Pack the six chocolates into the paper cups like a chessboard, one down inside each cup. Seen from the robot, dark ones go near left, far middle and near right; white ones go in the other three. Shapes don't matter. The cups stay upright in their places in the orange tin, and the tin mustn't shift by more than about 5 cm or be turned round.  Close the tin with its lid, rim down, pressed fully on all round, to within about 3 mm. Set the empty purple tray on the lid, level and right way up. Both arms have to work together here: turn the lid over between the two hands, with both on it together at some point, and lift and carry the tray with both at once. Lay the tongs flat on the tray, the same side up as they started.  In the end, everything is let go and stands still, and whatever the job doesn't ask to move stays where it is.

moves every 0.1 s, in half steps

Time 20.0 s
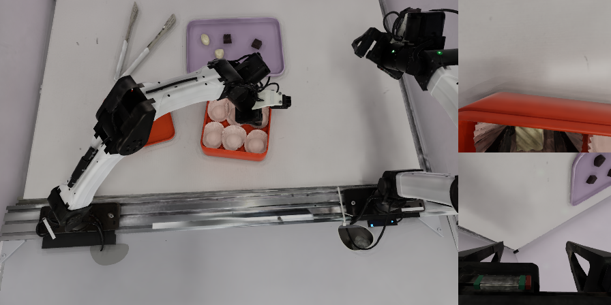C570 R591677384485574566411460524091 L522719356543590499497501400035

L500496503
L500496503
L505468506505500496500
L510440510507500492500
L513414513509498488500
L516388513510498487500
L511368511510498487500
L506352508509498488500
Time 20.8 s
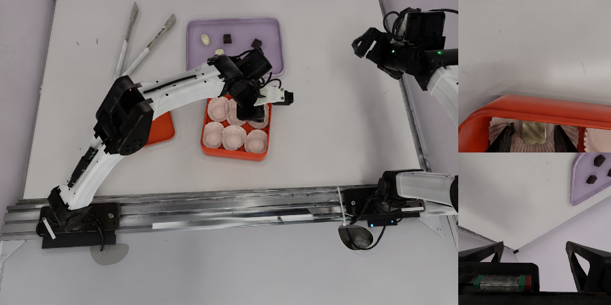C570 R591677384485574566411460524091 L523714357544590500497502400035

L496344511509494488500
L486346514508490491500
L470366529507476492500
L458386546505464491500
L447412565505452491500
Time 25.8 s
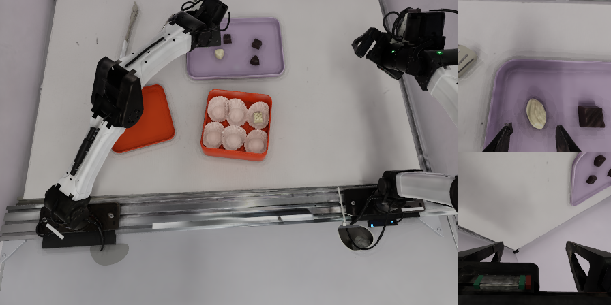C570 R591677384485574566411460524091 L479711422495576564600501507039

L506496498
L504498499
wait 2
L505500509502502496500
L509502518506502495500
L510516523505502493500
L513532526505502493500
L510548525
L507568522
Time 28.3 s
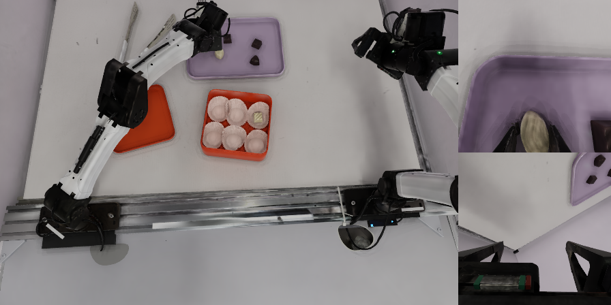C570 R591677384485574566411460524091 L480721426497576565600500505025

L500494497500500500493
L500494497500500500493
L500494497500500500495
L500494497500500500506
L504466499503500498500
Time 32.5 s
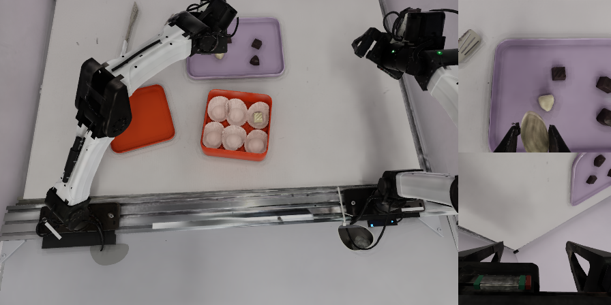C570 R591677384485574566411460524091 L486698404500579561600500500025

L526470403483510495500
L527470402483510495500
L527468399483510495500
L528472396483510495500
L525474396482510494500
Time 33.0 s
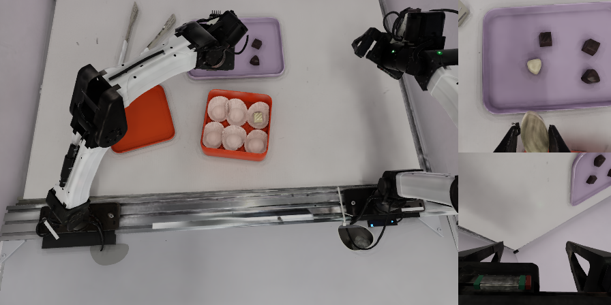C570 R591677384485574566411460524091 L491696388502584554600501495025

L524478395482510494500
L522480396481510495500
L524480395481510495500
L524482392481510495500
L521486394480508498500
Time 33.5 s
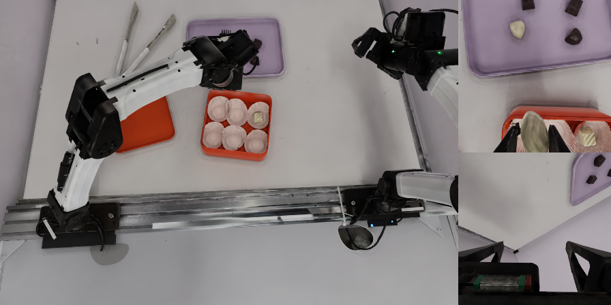C570 R591677384485574566411460524091 L497696371506589546599500488025

L518486394480508498500
L518486394480508498500
L515486396480508498500
L514486395480508498500
L515488396480508498500
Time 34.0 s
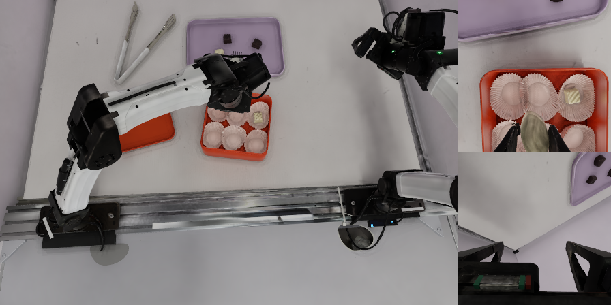C570 R591677384485574566411460524091 L502696354507592538599499483025

L511502402480508498500
L511512407480506498500
L506534427483504498500
L505548445485502497500
L501562463489502499500
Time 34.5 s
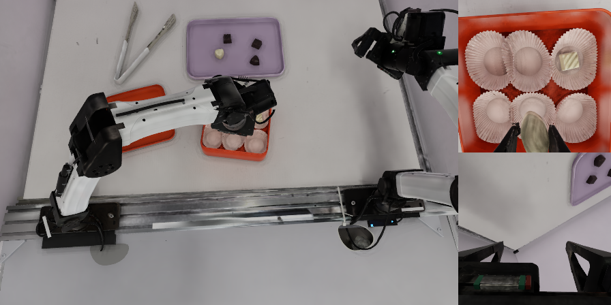C570 R591677384485574566411460524091 L503704341506595530598500480025

L503570478490500497500
L505578483493500498500
L502590483493502501500
L503574485493502501500
L503552485493502501500
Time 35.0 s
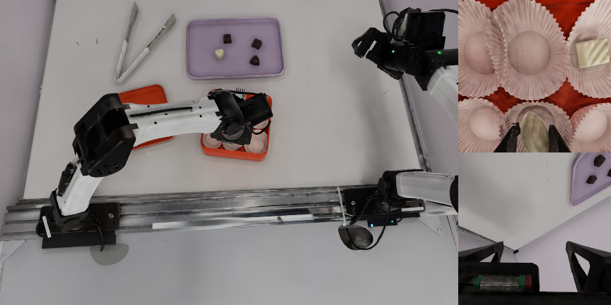C570 R591677384485574566411460524091 L502716340504596528598501480025

L507524487494502499500
L507512487493502498500
L503512485494502499500
L503512485494502499500
L502510486494502499514
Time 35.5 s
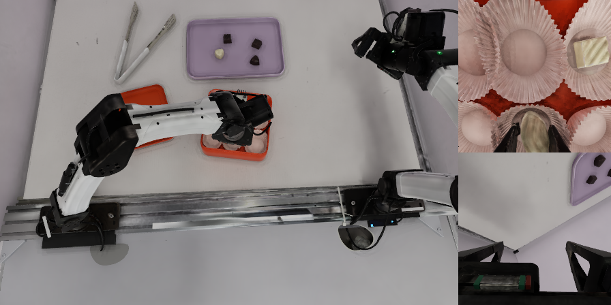C570 R591677384485574566411460524091 L504717340506596528598500480026

L497510487494502502510
L494510492497500502507
L493508495
L493506498
L497502500
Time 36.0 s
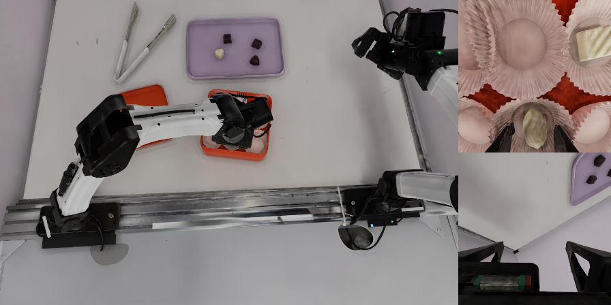C570 R591677384485574566411460524091 L503718338506596526598500480035

hold
L505472503502500496500
L513444507505500491500
L513420507504500489500
L517396509507500487500
L516372510507500487500
L509360511507500487500
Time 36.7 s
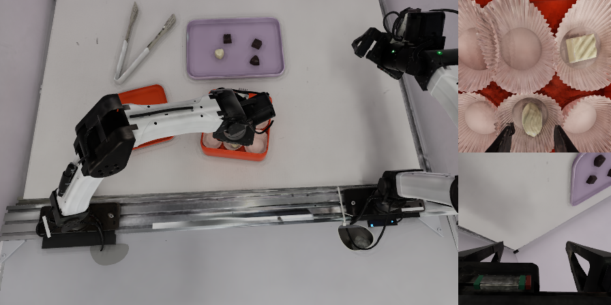C570 R591677384485574566411460524091 L505711339507596526598499480035

L500360523510500487500
L492368535511500489500
L486394557515502490500
L484412579519502492500
L479430599525502493500
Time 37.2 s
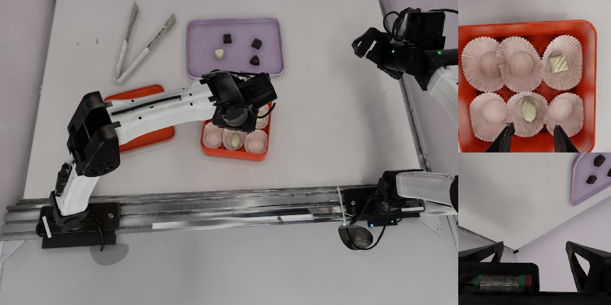C570 R591677384485574566411460524091 L505699344511595530598495479035

L482436609528502493500
L488440611531504491505
L498440614531504488505
L502442616533504487505
L503446620534504488500
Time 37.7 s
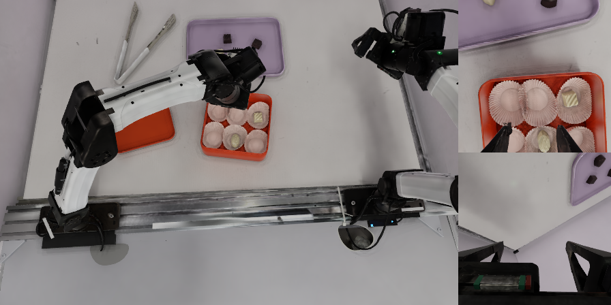C570 R591677384485574566411460524091 L502695360513591539598496478040

L503454620535504490500
L501462621534504491500
L500466620534504491500
L501464621534504491500
L501464621535504490505
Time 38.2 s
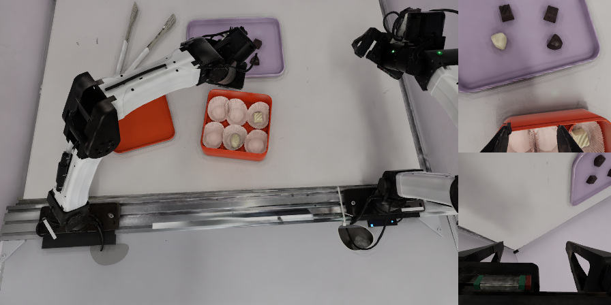C570 R591677384485574566411460524091 L500695377516585550597496476042

L503462623535504490505
L503466620535502490500
L503468623535502490500
L501468621537502489500
L501468621537502489500
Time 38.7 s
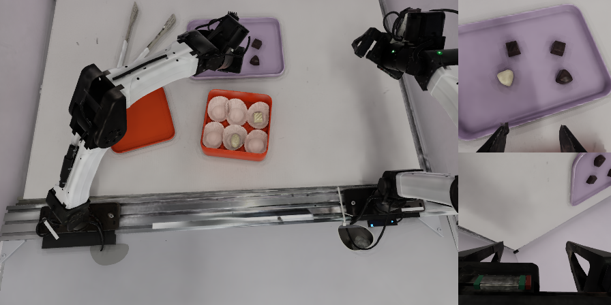C570 R591677384485574566411460524091 L500699394519579559596496474045

L501468621538502490500
L501466621538502490500
L501472617535502490506
L497478612534502491506
L496488598529502492500
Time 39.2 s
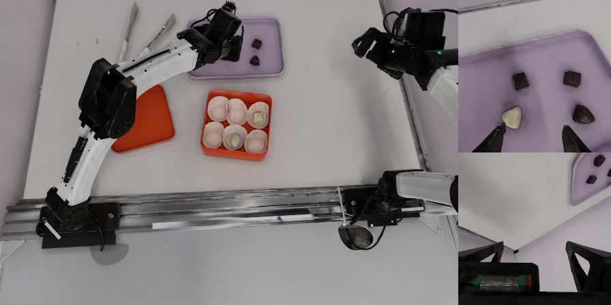C570 R591677384485574566411460524091 L499704410521571567596498473051

L496494582525502496500
L499492567522502495500
L505474555519502495500
L504468550518502494500
L501464550518502494500
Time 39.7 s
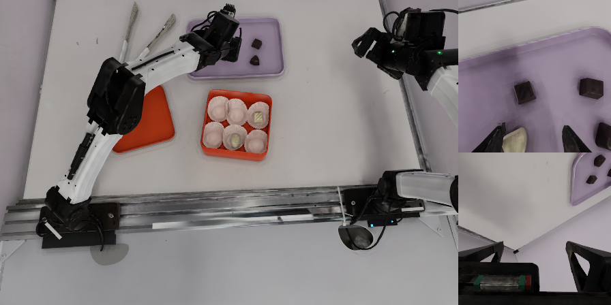C570 R591677384485574566411460524091 L498712415520569569596501471051

L498466550517500492500
L494474548515500493500
L495476545515500493500
L498472542515500493500
L499470544515500493500
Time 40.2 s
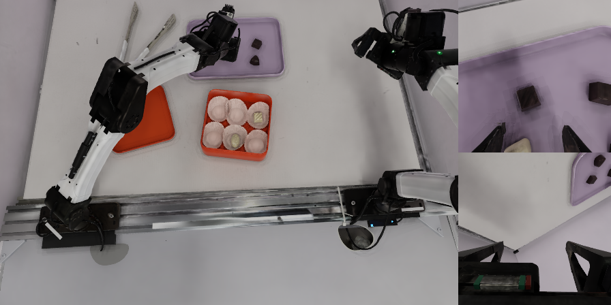C570 R591677384485574566411460524091 L497715418520569570596501471051

L499470541515500493500
L499464541515500493500
L499460537514500492500
L499456537514500492500
L500454536514500492500
L499454534514500492500
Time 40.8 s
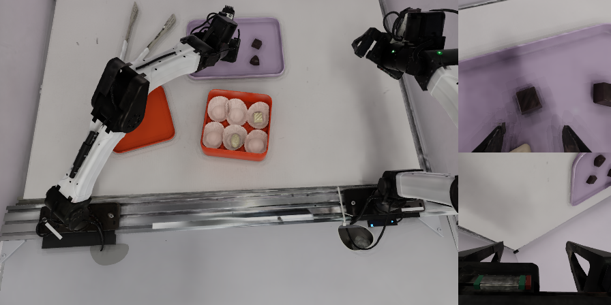C570 R591677384485574566411460524091 L497716419520568570596501471051

L499454534514500492500
L499458531512500493500
L500468523509500495500
L503480510
L504496499
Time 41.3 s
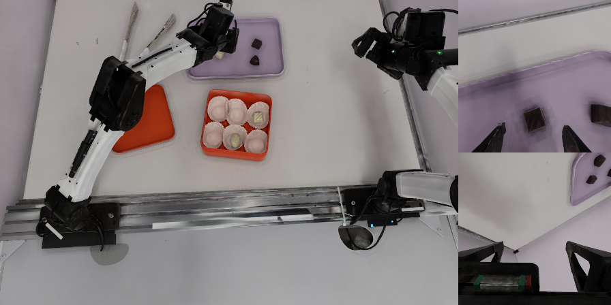C570 R591677384485574566411460524091 L497710424522563574596500472051

L503504495
L502504493
L502506493
L502506493
L501504494
L501504494
L499506496
L499506496
L498506497
L502504506498504501500
L508504517497506500500
L512518521494510502500
L513534523490514503500
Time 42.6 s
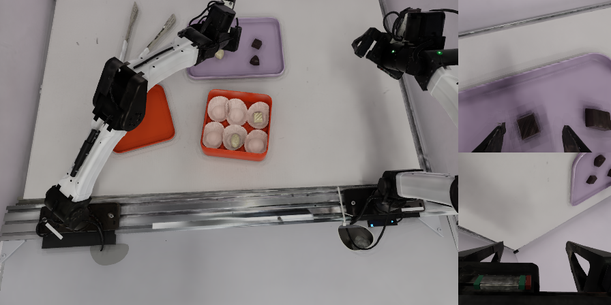C570 R591677384485574566411460524091 L500710426526563574595499468051

L501548517487514506500
L493554513483512508500
L484552505486508508500
L483544498489504509500
L485530491491502507500
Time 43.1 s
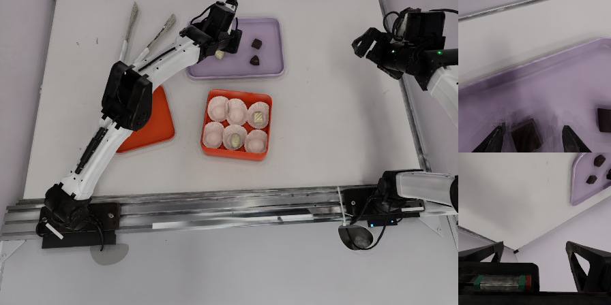C570 R591677384485574566411460524091 L500717427528568568593499463051

L488522494494502505500
L488522494494500505500
L489520496494500505500
L490518497495500504500
L490518497495500504500
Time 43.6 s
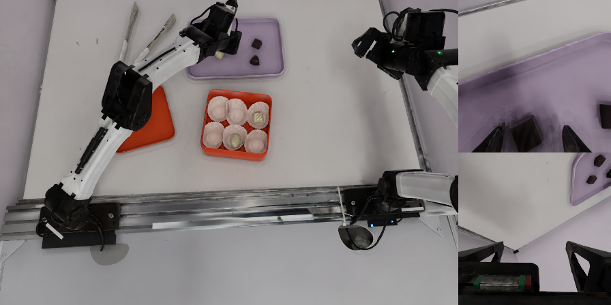C570 R591677384485574566411460524091 L500718427527569567593500463051

L492514499497500502495
L493514501497500502495
L493512501497500502493
L493510501498500501493
L497502502500500500493
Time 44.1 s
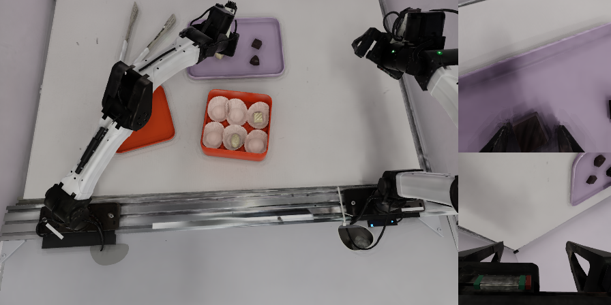C570 R591677384485574566411460524091 L498721426526571566593500463041

L500494503502500499493
L501494502502500499493
L503494500502500499493
L504494499502500499493
L503494500502500499493
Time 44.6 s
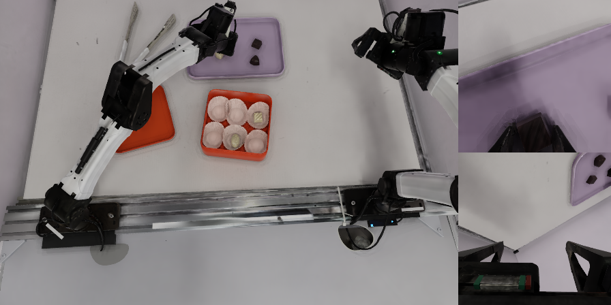C570 R591677384485574566411460524091 L498721427526571566593500463031

L503494500502500499493
L503496500502500499495
L503496500502500499495
L504468502503500498506
L507440502506500495500
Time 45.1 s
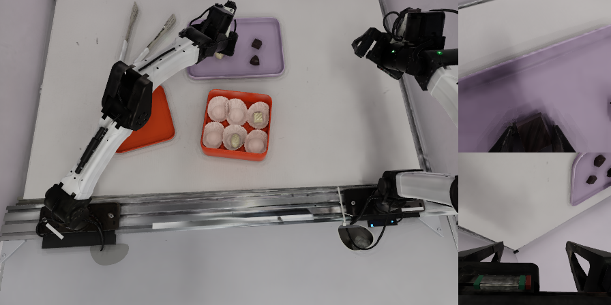C570 R591677384485574566411460524091 L498721427526570566593500463031

L506416501508500494500
L506392501511500491500
L503384495509500493500
L501378489508500494500
L500400487505500496500
L498430481500500500500
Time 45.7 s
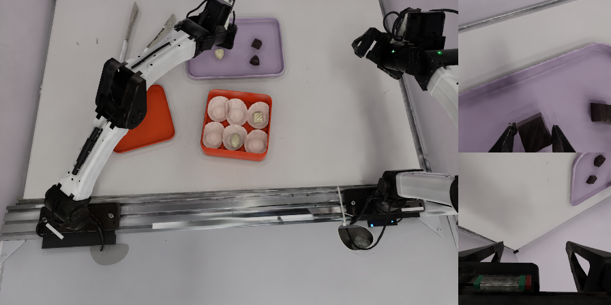C570 R591677384485574566411460524091 L498711426527569567593500463031

L495456481497500502500
L495470481
L496464485
L501454492
L503442498
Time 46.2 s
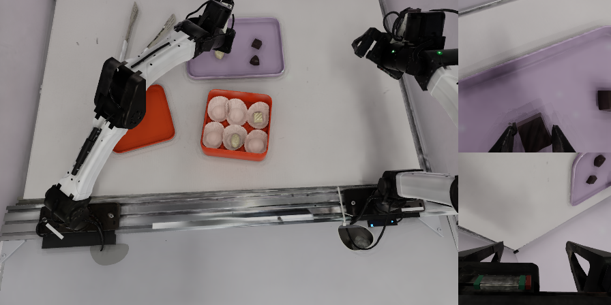C570 R591677384485574566411460524091 L496714423525573564593501463031

L506434501506500495500
L507434502506500495500
L507438502506500495500
L508450504506500495500
L508468504505500496500
